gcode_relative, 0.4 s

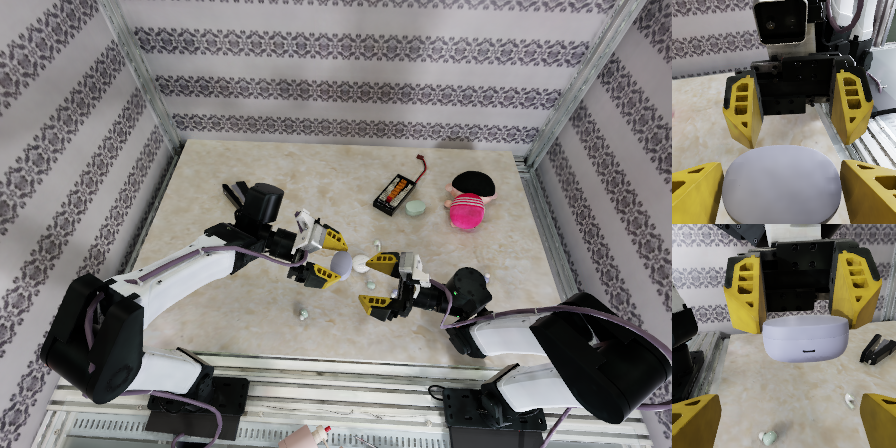R 194 -34 192, 19 98 5, 98 -19 -1, 71. L 215 25 223, -16 -96 -24, -98 17 -2, 58. Camera -122 17 837, 57 2 -82, 5 -100 1

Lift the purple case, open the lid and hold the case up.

T1 G91 G1 X-0.8 Y-0.2 Z0.1 A-0.4 B0.0 C0.2 S70.0
T2 G91 G1 X0.8 Y0.4 Z-0.9 A0.1 B0.1 C0.1 S54.4
